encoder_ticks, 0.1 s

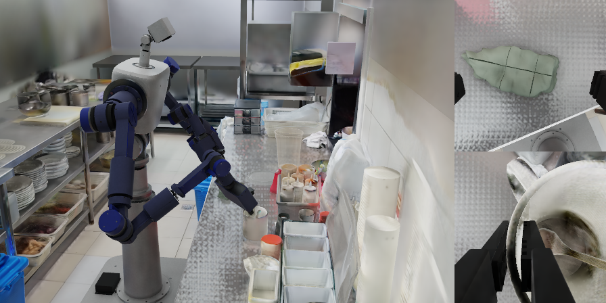R joints -70 44 89 -126 61 88 -7, 469 -341 95, 43 36 -83, 63 -77 0, 7. L joints 35 102 -9 -110 -12 112 -70, 328 -9 116, 50 -19 -84, -35 -94 0, 82. Camera 539 -1776 843, -10 93 -34, 99 10 0
1254,2553,3056,611,2741,3047,1963,7,2451,3209,1947,799,1907,3326,1247,82

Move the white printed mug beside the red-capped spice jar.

1254,2553,3057,611,2742,3047,1963,0,2451,3207,1947,801,1907,3325,1247,82
